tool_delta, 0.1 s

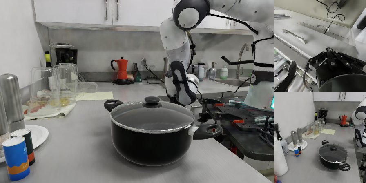R 275 381 1036, 28 82 50, -83 47 -31, 0. Camera 282, 0 23 97, 100 0 0

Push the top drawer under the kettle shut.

R470501523505485504500
